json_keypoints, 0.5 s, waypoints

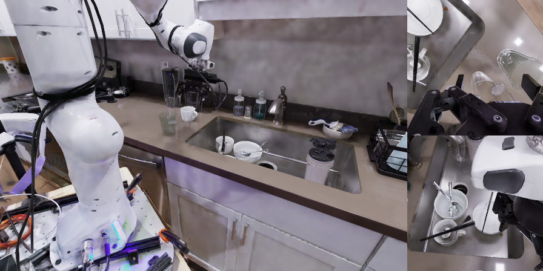R 460 272 177, -11 20 -97, -88 44 19, 87. Camera -12 -485 486, 51 71 -47, 81 -59 -1
{"arm": {"points": [473.1, 248.5, 294.2, 506.6, 248.8, 167.1, 412.5, 295.9, 187.7]}}

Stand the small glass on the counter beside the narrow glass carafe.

{"arm": {"points": [468.5, 247.5, 296.7, 500.6, 250.0, 169.2, 406.3, 296.5, 191.7]}}
